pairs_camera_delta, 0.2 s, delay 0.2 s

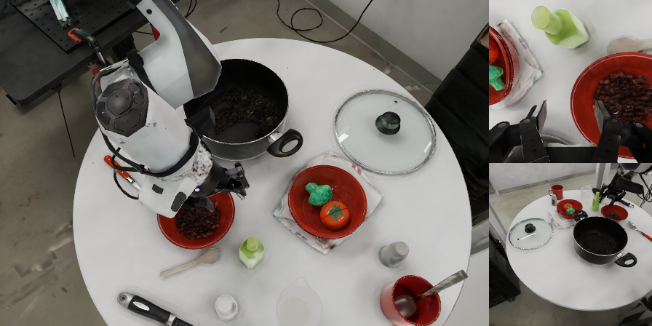R -35 74 716, 33 42 85, -91 37 17, 63. Camera 774, -1 -46 -89

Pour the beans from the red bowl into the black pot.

position x=-73 y=+17 z=-5 rotation rx=+3.2 ry=+2.5 rz=-4.1 grip=-1
